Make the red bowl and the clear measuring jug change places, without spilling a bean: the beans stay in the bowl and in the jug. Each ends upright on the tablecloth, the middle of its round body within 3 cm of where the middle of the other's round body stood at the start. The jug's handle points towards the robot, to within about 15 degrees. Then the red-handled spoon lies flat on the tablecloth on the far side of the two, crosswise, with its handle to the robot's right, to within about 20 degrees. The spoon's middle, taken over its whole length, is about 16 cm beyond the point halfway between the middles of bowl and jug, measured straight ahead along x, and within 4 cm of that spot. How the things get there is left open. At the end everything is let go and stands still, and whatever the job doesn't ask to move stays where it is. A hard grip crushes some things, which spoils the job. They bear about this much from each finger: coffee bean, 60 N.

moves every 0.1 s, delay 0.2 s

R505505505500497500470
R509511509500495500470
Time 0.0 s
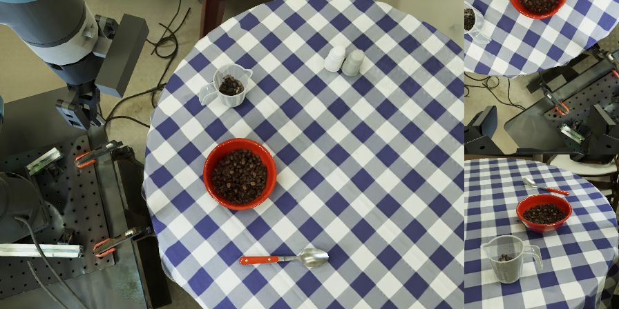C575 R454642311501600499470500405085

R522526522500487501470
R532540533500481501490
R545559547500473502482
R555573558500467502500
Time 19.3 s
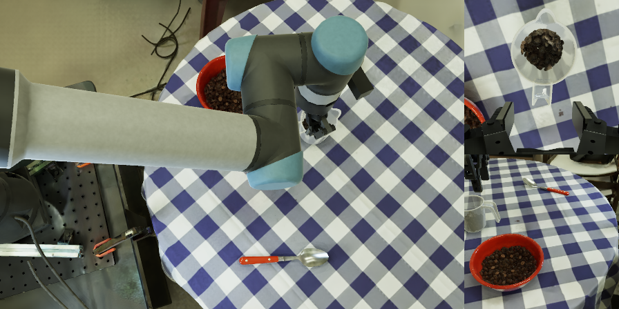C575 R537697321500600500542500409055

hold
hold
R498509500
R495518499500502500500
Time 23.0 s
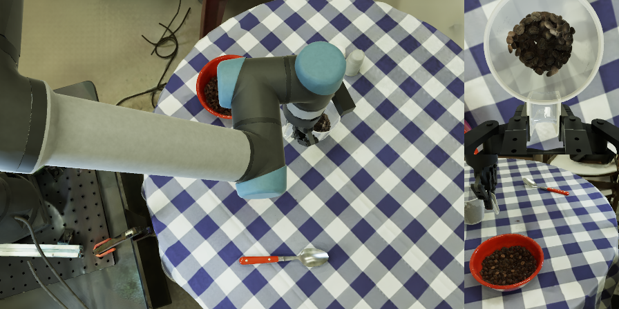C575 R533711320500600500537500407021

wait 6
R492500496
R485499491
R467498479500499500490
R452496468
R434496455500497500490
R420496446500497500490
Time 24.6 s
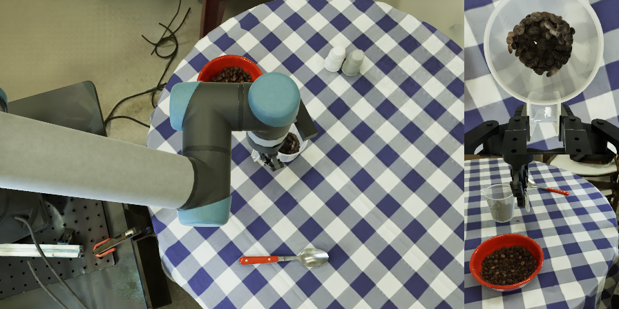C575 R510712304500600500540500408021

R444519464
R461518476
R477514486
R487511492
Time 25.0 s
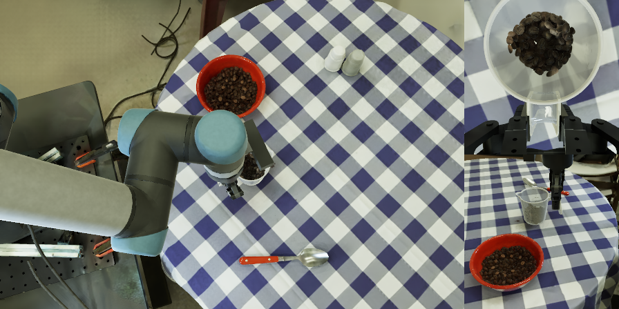C575 R493716293500600500541500409021

R493506496
R496504498
R498502499500499500534
R498501500500499500534
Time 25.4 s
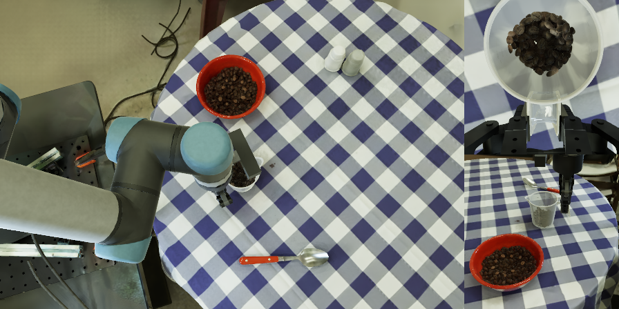C575 R490718291500600500542500409021

R499501500500499500534
R499500500500500500534
R499500500500500500527
R499500500500500500513
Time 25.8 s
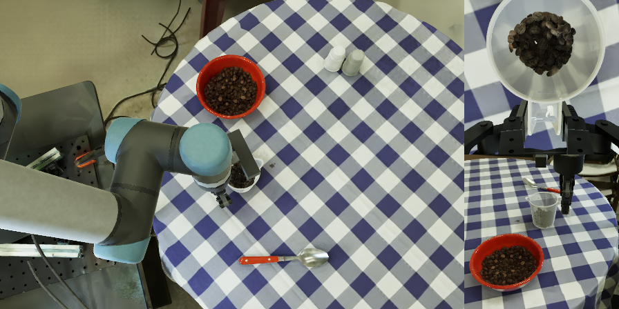C575 R490719291500600500542500409035

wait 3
R498496499
R495492497
R489482494
R483473491
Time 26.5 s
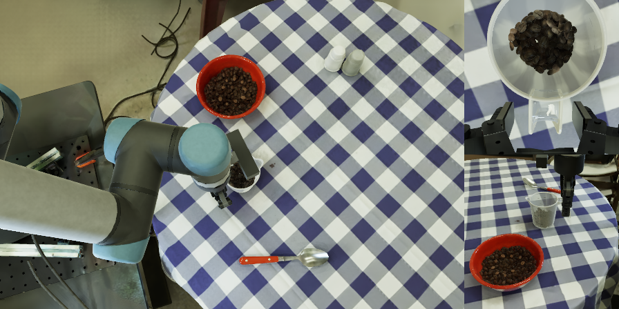C575 R489718291500600500542500409055

R490466481500503500500
R499461471501506500500
R524465456501511500490
R546469444501516500490
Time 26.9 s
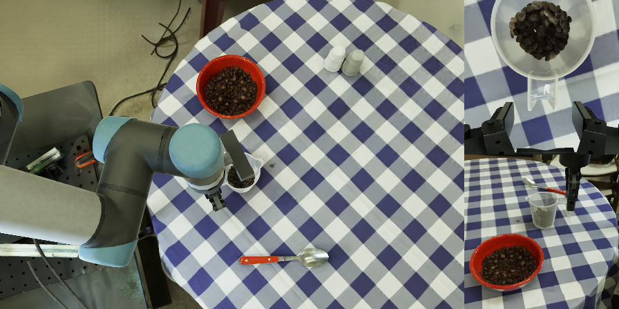C575 R487713288500600500542500409055

R569476432500520500490
R584483424500523500490
R589489422500524500500
R590494423500523500500
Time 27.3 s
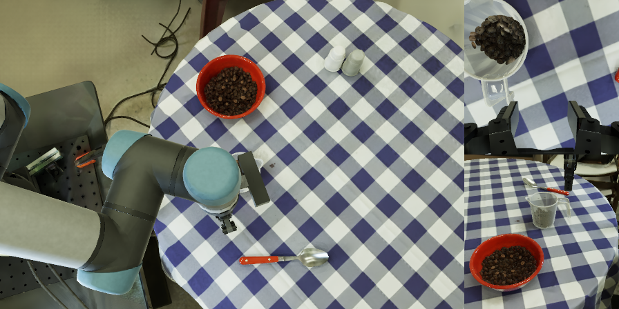C575 R498705274500600500528500404045

R576497435500520500500
R563499447500516500500
R542500464500511500500
R526501478500507500500
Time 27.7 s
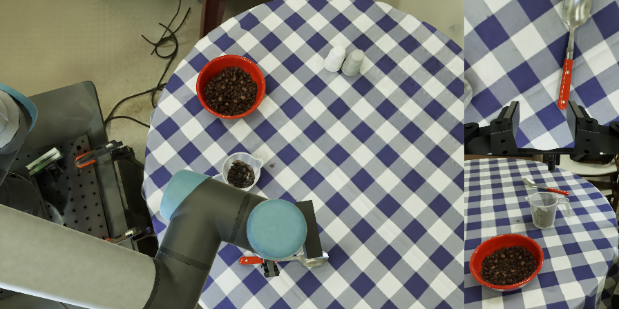C575 R518703257500600500510500401045

R514501488500504500500
R507501494
R504501497
R503501498
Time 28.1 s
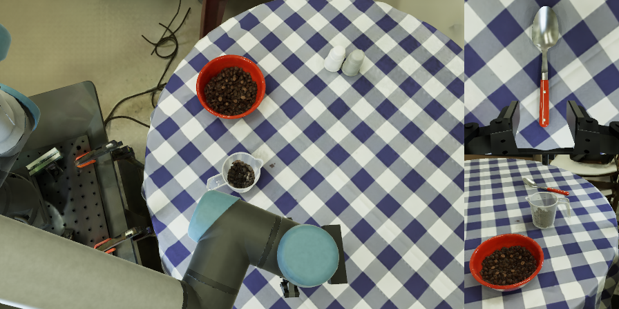C575 R524703252500600500505500400045

R502500499
hold
hold
hold
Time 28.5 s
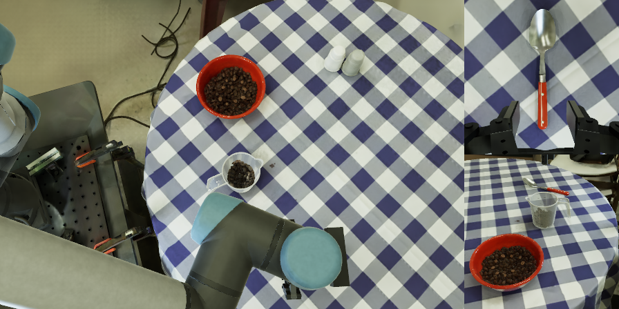C575 R525704251500600500504500400045

R496510500
R493521500
R489538500
R485553500
R486560500
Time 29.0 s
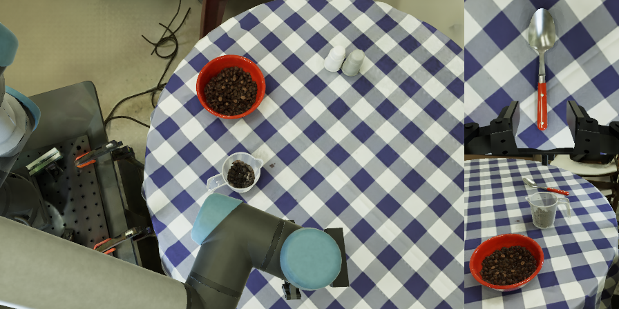C575 R524706251500600500504500400045

R488563500
R491556500
R494548500
R496536501
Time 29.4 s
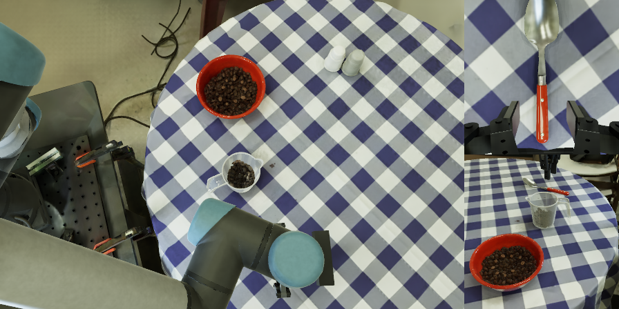C575 R522720251500600500504500400045

R497526501
R497516501500500501487
R498510501500500501487
R498506501500500501487
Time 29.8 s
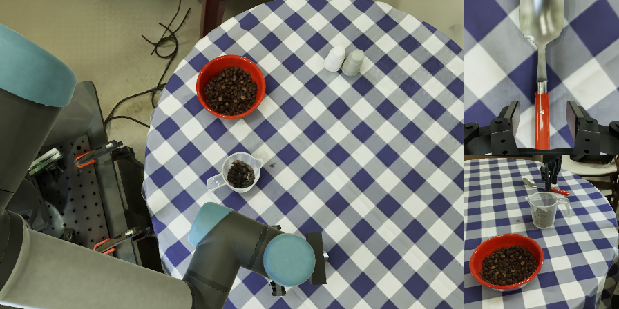C575 R521728250500600500504500400045

R498503501
R499502501
hold
hold
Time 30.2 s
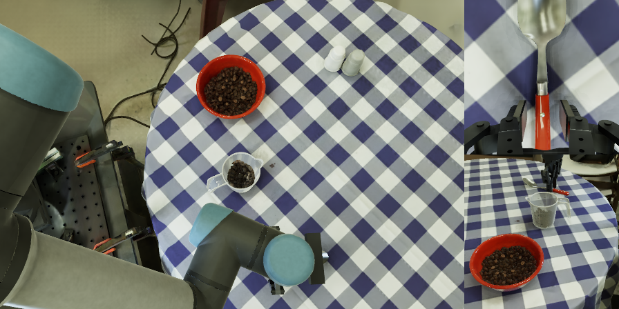C575 R521730250500600500504500400032

R500500501500500500469
R500500501500500500469
R500500501500500499469
hold
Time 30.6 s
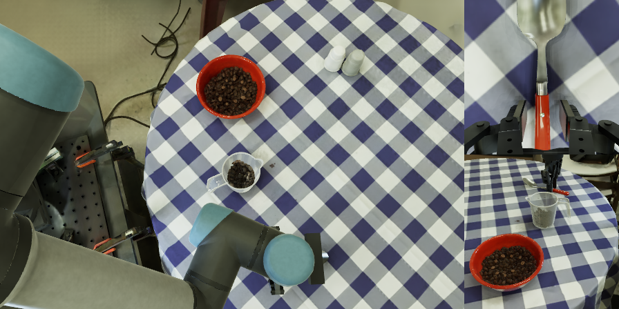C575 R521730250499600500504500400032

R500492501500500499481
R499485501500500500486
R499470500500500500486
R500457500500500500486
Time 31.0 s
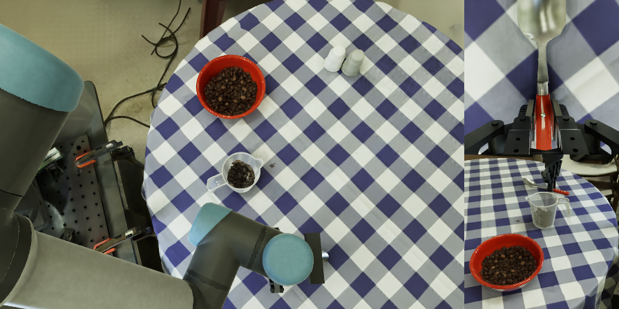C575 R521729251500600500504500400014

R500454500
R501455500
R501467500
R501477499
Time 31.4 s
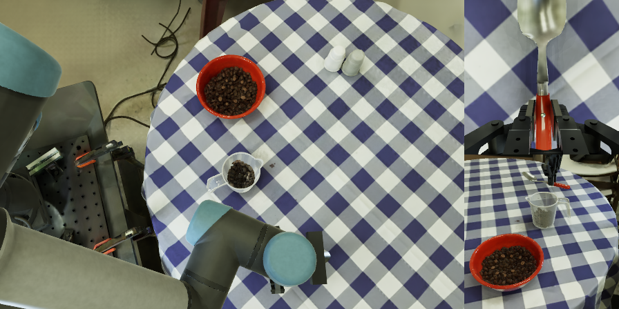C575 R520721251500600500504500400014

R502486499
R502491499
R502494499
R502495499
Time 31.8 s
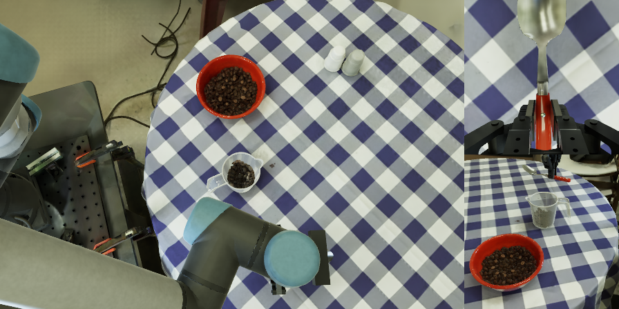C575 R520716251500600500504500400014

R502496499
R501497499
hold
hold
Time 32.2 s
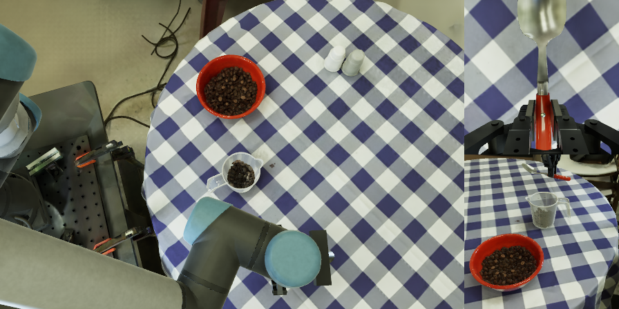C575 R520715251500600500504500400014

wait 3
R501501505500496500490
R502500510500493500490
R505499524500484500490
R508498537500475500490
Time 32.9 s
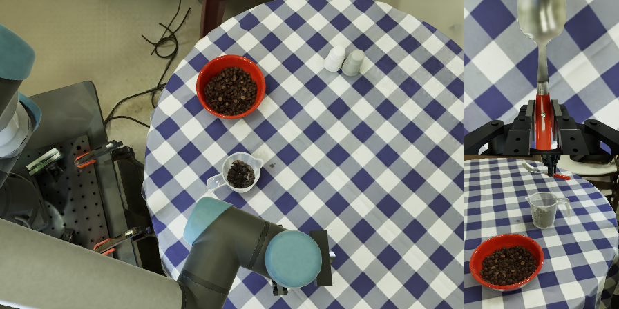C575 R521715251500600500505500400014

R513497556500463500490
R516497570500454500490
R520498586500443500490
R522499597500436501490
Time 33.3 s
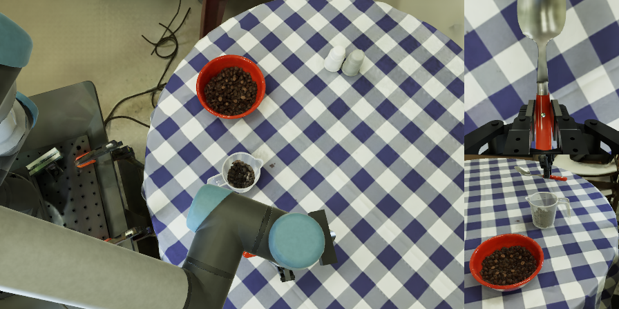C575 R523714260500600500528500404014

R523501607500429501490
R524501614500425501490
R525502616500423501490
R525502617500423500490
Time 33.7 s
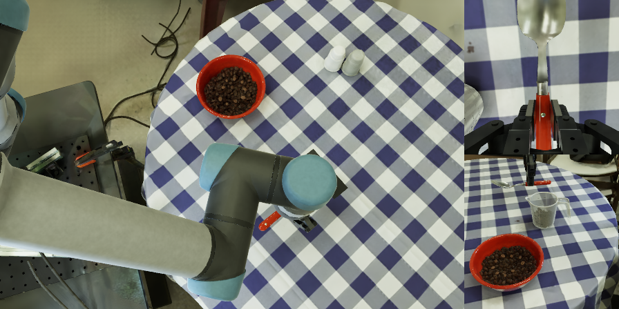C575 R529713284500600500574500432014

R523506611500426500490
R522510606500430500490
R519518594500438501490
R517525583500445501490
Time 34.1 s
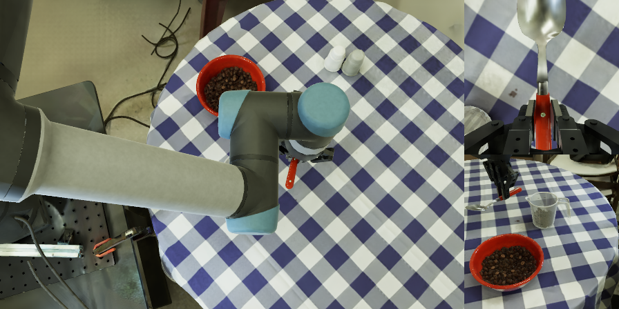C575 R535713311500600500599500489014

R512532566500458501490
R509536551500467501490
R505536533500479500490
R503535520500487500490
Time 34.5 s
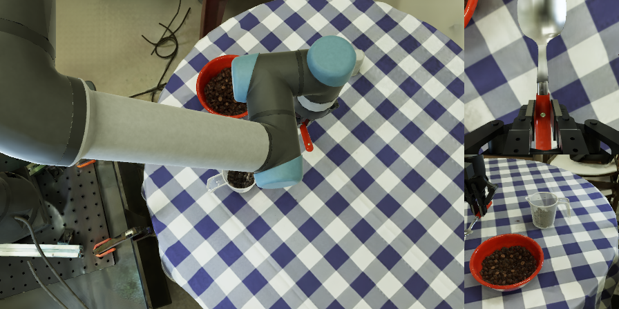C575 R539719329500600500595500532014

R501529511500493500490
R500525506500497500490
R499518504
R499513503
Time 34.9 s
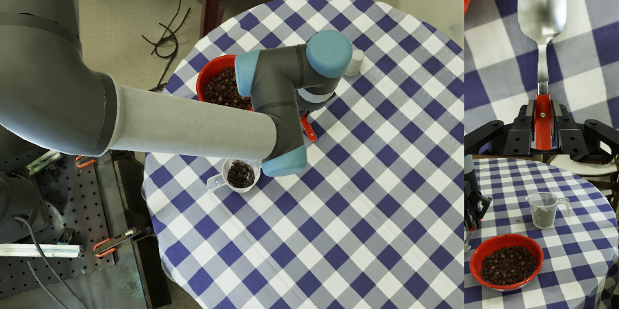C575 R540725334500600500591500541014

R499509502
R498507502
R498506501500500501531
R498505501500500501531
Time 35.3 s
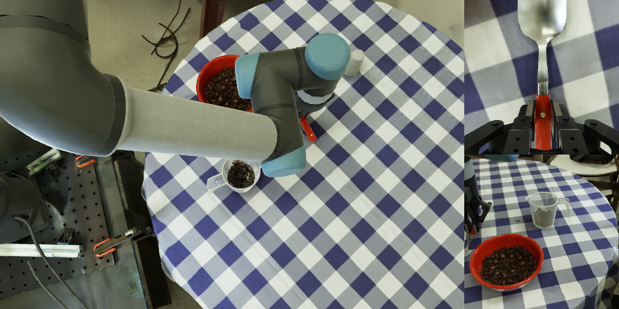C575 R541728334500600500591500542014

R498504501500500501531
R499503501500500501531
R499501501500500500523
R500500501500500500509
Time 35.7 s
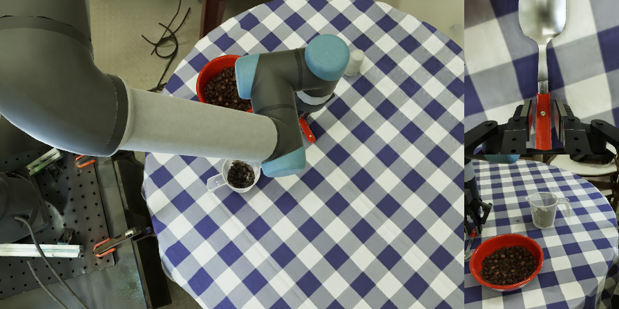C575 R540729334500600500591500542036

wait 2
R501492500
R501485499
R501467499
R501451499
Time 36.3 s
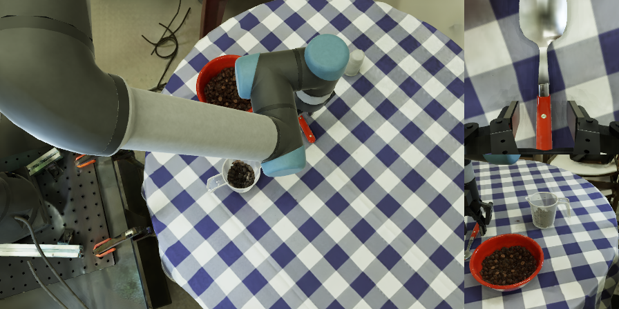C575 R540729334499600500591501542045

R501433499500500500540
R501420499500500499540
R501416499500500499540
R501415499500500499540
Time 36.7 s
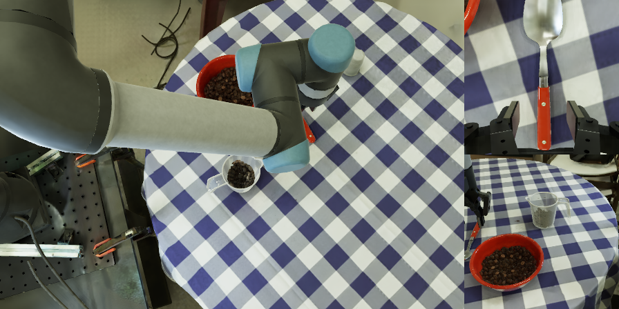C575 R540718334499600500591501542045

R501428499500500499528
R500441499500500500514
R500460499
R500474499
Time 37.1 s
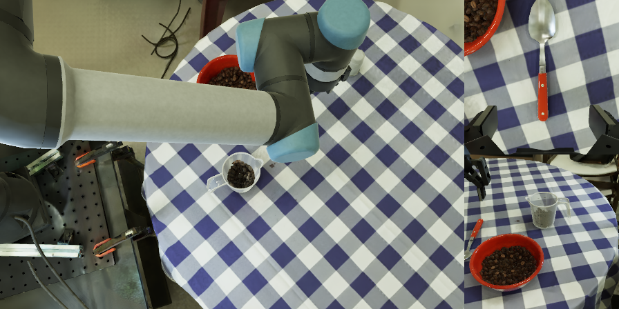C575 R540699334499600500591501542085

R501484499
R501490499
R501494499
R501498499
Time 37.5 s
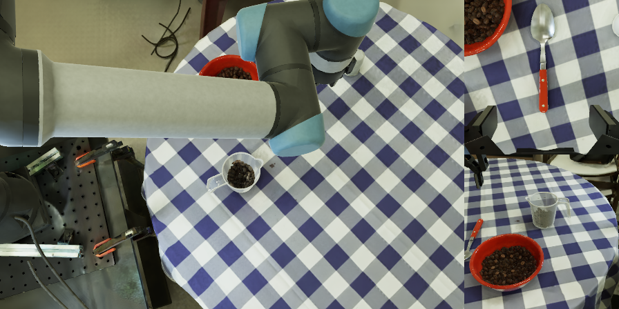C575 R540694334499600500591501542085

hold
hold
R500502499
R500502499
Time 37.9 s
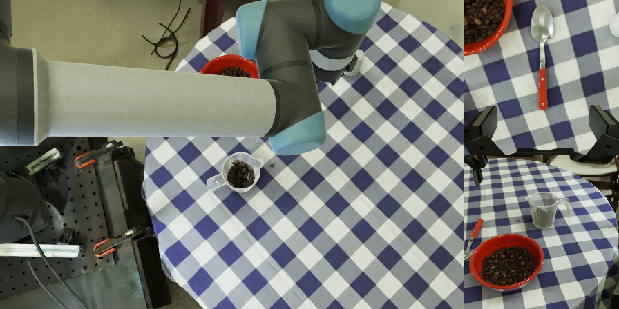C575 R540692334499600500591500542085

R500503500
R499503500
R499502500
R499502500
R499502500
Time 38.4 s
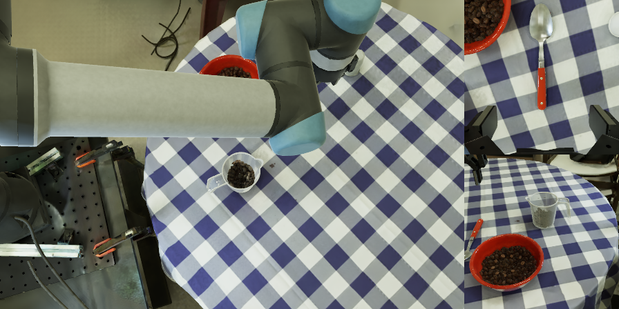C575 R540692334500600500591500542085

hold
hold
hold
hold
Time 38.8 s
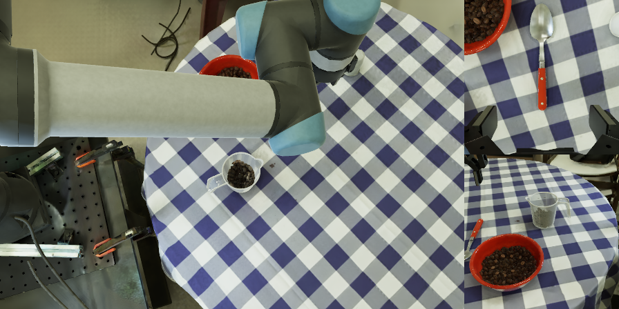C575 R540693334500600500591500542085

hold
hold
hold
hold
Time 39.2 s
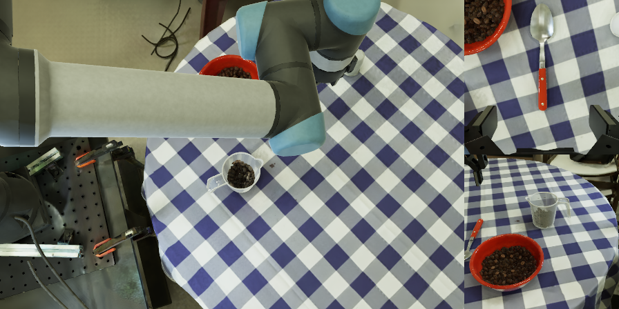C575 R540693334499600500591501542085

hold
hold
hold
